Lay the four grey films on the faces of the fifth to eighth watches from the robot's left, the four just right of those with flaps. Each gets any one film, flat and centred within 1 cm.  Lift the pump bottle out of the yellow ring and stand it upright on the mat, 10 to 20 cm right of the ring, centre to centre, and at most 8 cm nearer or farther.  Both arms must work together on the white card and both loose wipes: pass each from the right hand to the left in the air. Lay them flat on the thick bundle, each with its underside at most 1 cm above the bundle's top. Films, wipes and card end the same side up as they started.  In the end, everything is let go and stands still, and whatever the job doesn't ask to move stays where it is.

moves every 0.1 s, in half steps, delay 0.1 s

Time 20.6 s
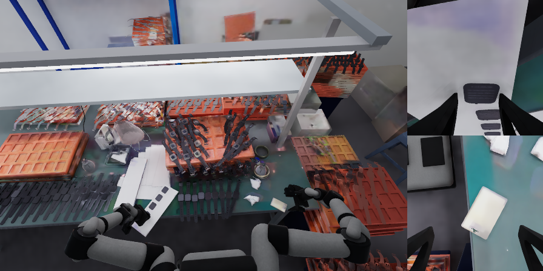C551 R610772352451587502503500600089e614678283 L416794342523593529425498566043e403677285

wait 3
L502502500500500500482
L502502500500500500482
L500502500500500500491
L500500500500500500494
L502500498500500498494
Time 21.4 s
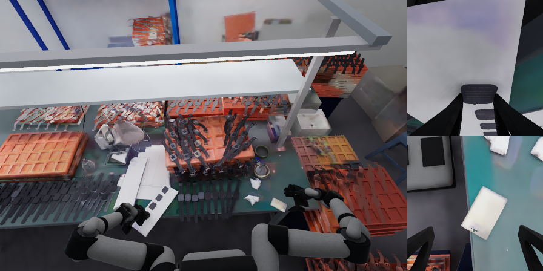C551 R610772352451587502503500600089e614678283 L416794343523593529425498566032e403677285

L500500498500500498494
L500500500500500500504
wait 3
L500496498
L500490500
L498480500
L500470504
L519458513506490498500e510456503
L539450517508480497500e510450499
L551456518510474497500
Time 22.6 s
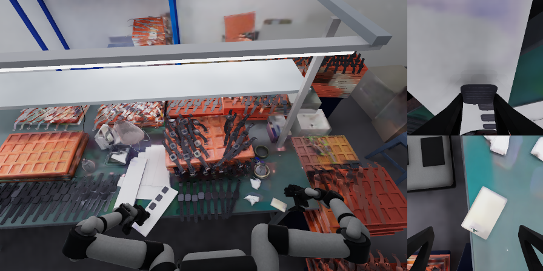C551 R610772352451587502503500600089e614678283 L419789342523592531421499562032e404672284

L549464519512470499500
L553476512510466497500
L557480510508466495500
L555480512510468495500
L555480512510468497500
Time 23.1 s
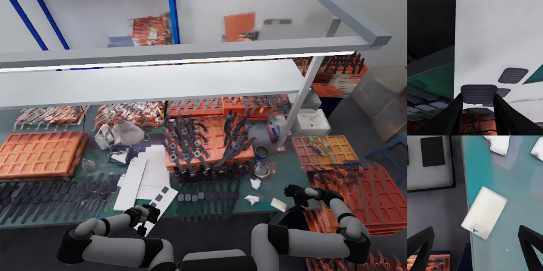C551 R610772352451587502503500600089e614678283 L433783344515589544407497537032e403669280

L557482510510468495500
L559480514513468493500
L561480514513466493500
L578466531517466491500e495582460
L580460558518482495500
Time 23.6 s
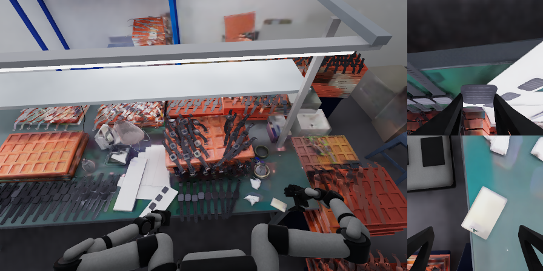C551 R610772352451587502503500600089e614678283 L445784341503587549400500506032e399683268

L574474561512498499500
L561494540
L558502536
L559500540e526564534
L560498536502498500500e525546540
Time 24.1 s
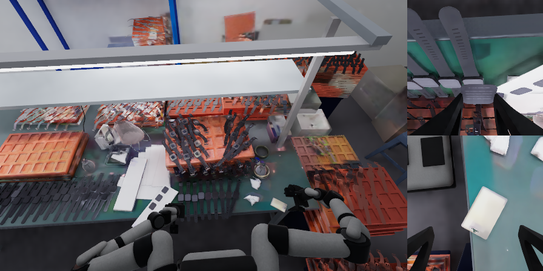C551 R610772352451587502503500600089e614678283 L462782350502585553400500502032e402704269

L559490542498500500500
L559490548494498502500
L562496536492498499500
L568498533492500497500
L566500535490500499500
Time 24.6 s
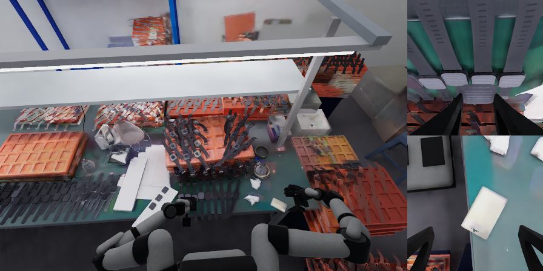C551 R610772352451587502503500600089e614678283 L476783358500587549400500500032e410717279

L562498532490500499500e544526555
L566494533492500499500e548520555
L562496534492500501500
L560496530492500499500
L539494519
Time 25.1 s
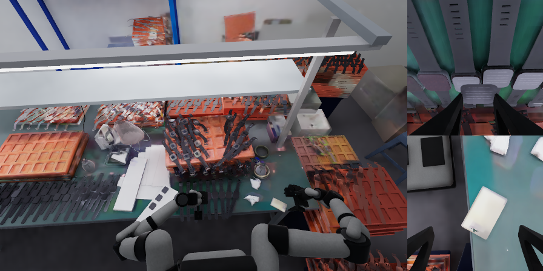C551 R610772352451587502503500600089e614678283 L491786365499592540400500498032e422725291

L529496516498502500500
L525500514
L527500516496502502500
L527496512
L519494513
